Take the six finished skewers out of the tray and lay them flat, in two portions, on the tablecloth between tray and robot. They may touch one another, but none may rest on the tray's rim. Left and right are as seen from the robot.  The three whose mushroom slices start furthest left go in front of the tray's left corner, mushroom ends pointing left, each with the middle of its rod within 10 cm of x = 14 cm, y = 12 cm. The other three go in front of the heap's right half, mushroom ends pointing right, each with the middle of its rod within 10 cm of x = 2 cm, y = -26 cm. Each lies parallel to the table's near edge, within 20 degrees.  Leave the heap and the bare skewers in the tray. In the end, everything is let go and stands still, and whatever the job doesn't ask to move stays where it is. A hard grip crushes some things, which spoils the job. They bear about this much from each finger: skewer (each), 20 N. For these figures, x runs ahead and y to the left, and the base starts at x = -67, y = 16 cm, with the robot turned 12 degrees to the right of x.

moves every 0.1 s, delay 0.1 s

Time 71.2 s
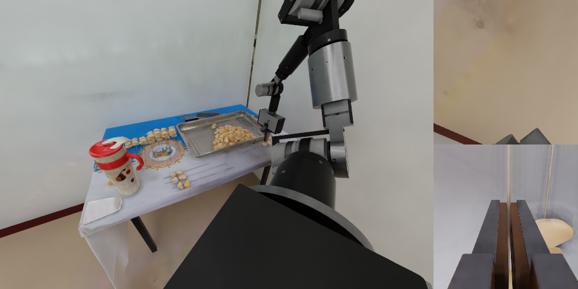C536 R573623432500600500455500589001e574479382 L353565177502600500582498443074e338560135 E445536

hold
hold
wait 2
R500516501e499508513
R500545501e498524535
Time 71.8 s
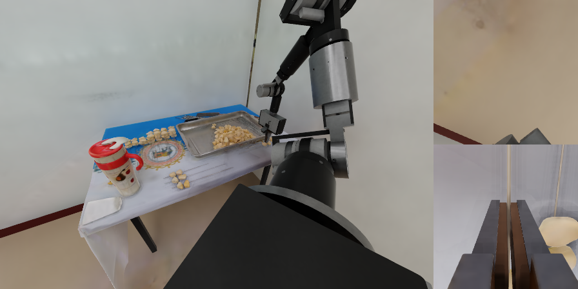C536 R573623431500600500455500589001e574479382 L353565177502600500582498443074e338560135 E445536

R501549497e499527536
R501523496e500513517
R500504498
hold
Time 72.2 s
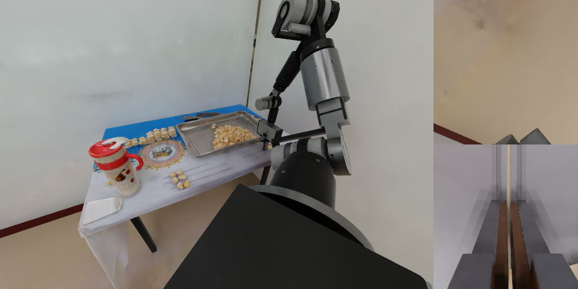C536 R573638431500600500455500589001e574487393 L353565177502600500582498443074e338560135 E445536

hold
hold
R500500500500500500517
R500500500500500500517
R500500500500500500505
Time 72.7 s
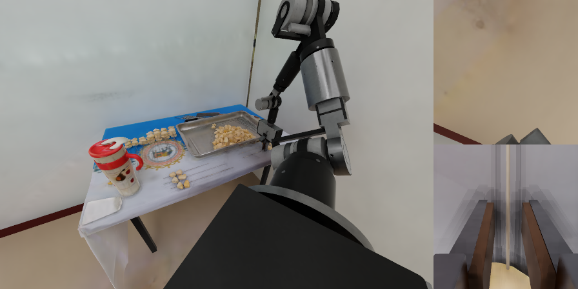C536 R573638431500600500455500589015e574487393 L353565177502600500582498443074e338560135 E445536

hold
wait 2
R500490500
R500480500
R500469501
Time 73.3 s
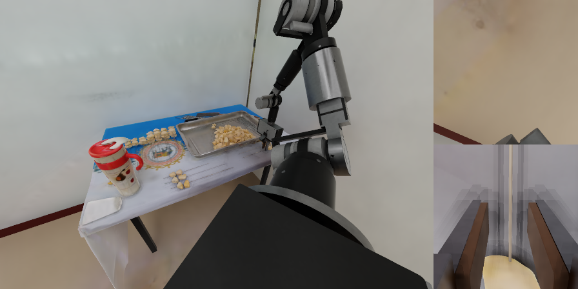C536 R573637431500600500455500589018e574486392 L353565177502600500582498443074e338560135 E445536

R500462501
R491460507501496501500
R484460512501491501500
R490478509501494500500
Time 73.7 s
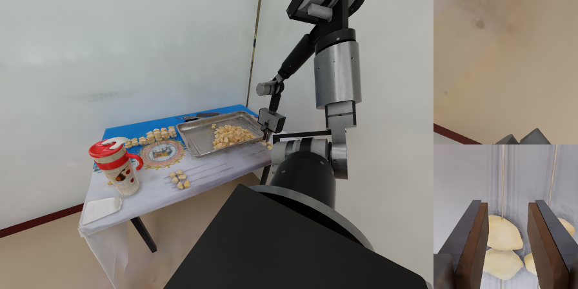C536 R571619432500600500451500587018e579479380 L353565177502600500582498443074e338560135 E445536

R498496503
hold
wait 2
R498499503e499501502
R492497512500496499500e493502506
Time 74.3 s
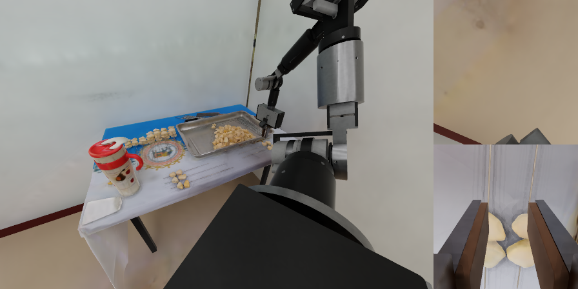C536 R569616434500600500448500586018e578477378 L353565177502600500582498443074e338560135 E445536

R484495524501492498500e484505512
R476494534502489498500e477507517
R467494540502486498500e471511521
R459495544501484497500e466515524
